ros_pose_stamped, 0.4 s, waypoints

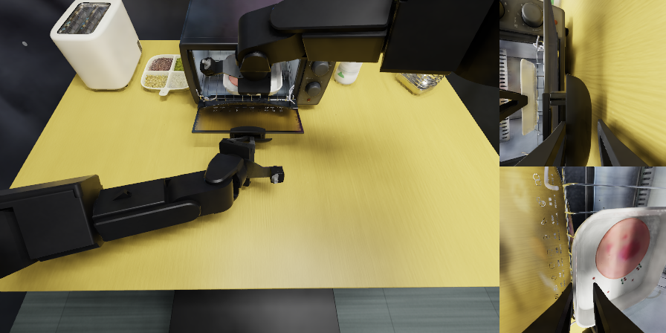R 646 13 106, 42 0 -91, 91 -1 42, 20. L 529 22 36, 86 -35 -37, -39 0 -92, 31. Base. Camera 217 25 470, 50 -1 -87, 0 -100 1
right_pose: {position: {x: 0.6455, y: 0.0132, z: 0.1061}, orientation: {x: 0.694, y: 0.687, z: 0.153, w: 0.153}}
right_gripper: {position: 0.0201}
left_pose: {position: {x: 0.5294, y: 0.0225, z: 0.0359}, orientation: {x: -0.512, y: 0.649, z: -0.487, w: 0.281}}
left_gripper: {position: 0.0309}
base: {forward: 0.0000, left: 0.0000, turn_left: 0.000}

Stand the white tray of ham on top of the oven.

right_pose: {position: {x: 0.6449, y: 0.0136, z: 0.1046}, orientation: {x: 0.694, y: 0.687, z: 0.153, w: 0.153}}
right_gripper: {position: 0.0153}
left_pose: {position: {x: 0.5299, y: 0.0226, z: 0.0366}, orientation: {x: -0.512, y: 0.648, z: -0.490, w: 0.280}}
left_gripper: {position: 0.0302}
base: {forward: 0.0000, left: 0.0000, turn_left: -0.001}
